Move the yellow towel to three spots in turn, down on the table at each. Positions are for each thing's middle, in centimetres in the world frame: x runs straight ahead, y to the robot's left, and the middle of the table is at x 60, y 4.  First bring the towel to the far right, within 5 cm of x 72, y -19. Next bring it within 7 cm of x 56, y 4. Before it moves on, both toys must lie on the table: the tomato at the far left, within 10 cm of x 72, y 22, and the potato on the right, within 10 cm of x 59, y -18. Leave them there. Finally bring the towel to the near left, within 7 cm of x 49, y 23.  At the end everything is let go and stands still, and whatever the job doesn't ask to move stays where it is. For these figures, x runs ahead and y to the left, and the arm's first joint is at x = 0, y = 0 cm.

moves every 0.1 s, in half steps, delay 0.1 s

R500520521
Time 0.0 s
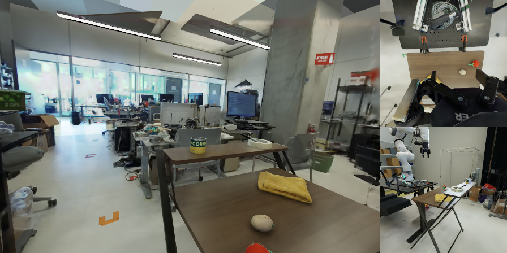C509 R607476316498600497410497456089e658390210

R497540540500502500500
R496560559500504500500
R498574572
R501578577499506498500
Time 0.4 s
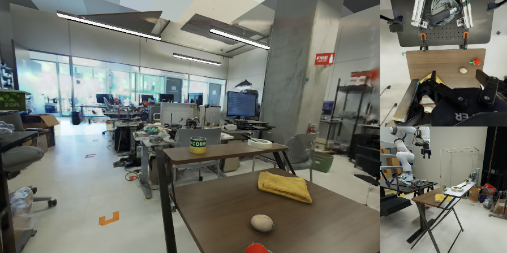C509 R606481320497600498410497457089e656389214

R505556561
R505552563
R503550569501502497500
R503556578501504497500
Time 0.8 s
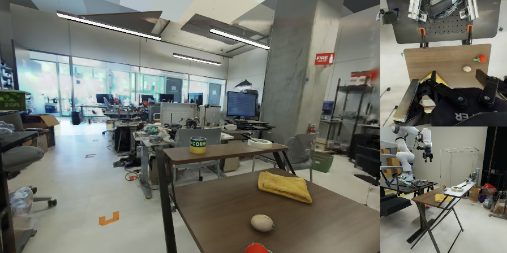C509 R605491328497600498409497460089e651386225

R505546563
R504550566
R502554572501502497500
R502560580
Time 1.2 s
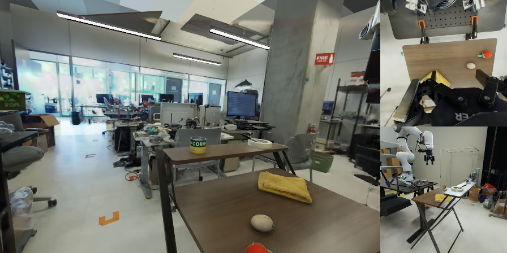C509 R604499336497600498408497461089e647386236

R506548565
R505552568501502497500
R504556571
R503562578501502497500
